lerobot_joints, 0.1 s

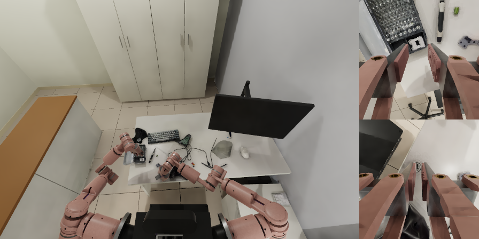R joints -25 123 65 -32 17 78 -69, 329 125 51, 12 23 -96, 81 54 23, 8. L joints -135 -82 120 -99 -36 119 -43, 474 297 135, 12 -3 -99, -25 -97 0, 28. Camera -53 -36 1205, 64 2 -77, 1 -100 -1
{"right_j1.pos": -25.2, "right_j2.pos": 123.0, "right_j3.pos": 65.3, "right_j4.pos": -32.1, "right_j5.pos": 16.9, "right_j6.pos": 78.0, "right_j7.pos": -69.3, "right_grip.pos": 10, "left_j1.pos": -135.1, "left_j2.pos": -82.1, "left_j3.pos": 120.1, "left_j4.pos": -99.0, "left_j5.pos": -36.0, "left_j6.pos": 119.0, "left_j7.pos": -43.0, "left_grip.pos": 34}

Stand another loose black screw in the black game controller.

{"right_j1.pos": -24.2, "right_j2.pos": 120.8, "right_j3.pos": 64.9, "right_j4.pos": -39.0, "right_j5.pos": 17.5, "right_j6.pos": 85.1, "right_j7.pos": -61.7, "right_grip.pos": 18, "left_j1.pos": -135.1, "left_j2.pos": -82.1, "left_j3.pos": 120.1, "left_j4.pos": -99.0, "left_j5.pos": -36.0, "left_j6.pos": 119.0, "left_j7.pos": -43.0, "left_grip.pos": 35}
